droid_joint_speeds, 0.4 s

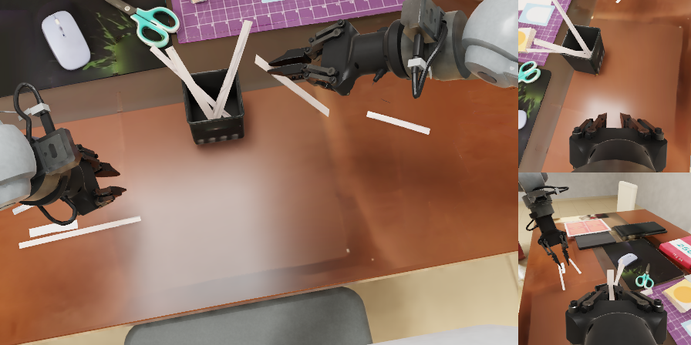R joints 58 30 -117 103 78 4 -29, 500 -99 260, 28 78 -56, 95 -32 4, 11. L joints 124 49 -58 -111 -73 21 9, 419 144 130, 18 -34 -92, -97 -24 -10, 26. Camera 113 -11 1061, 29 -5 -95, -17 -99 0

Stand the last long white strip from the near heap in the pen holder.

[-0.18, 0.05, 0.17, 0.12, 0.37, 0.13, 0.44, 1.00, 0.09, 0.19, 0.05, 0.09, 0.08, 0.07, 0.09, 0.71]
